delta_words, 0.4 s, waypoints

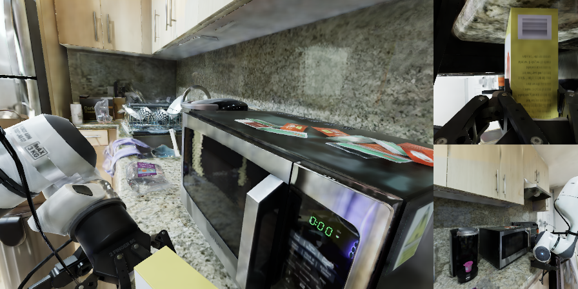R -45 282 196, 75 36 -56, 61 -3 79, 45. Camera 366, 2 28 96, 100 -7 0

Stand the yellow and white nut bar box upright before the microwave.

R left 5 down 6 away 3 tipnear 1 ccw 1 tipleft 1 close 40
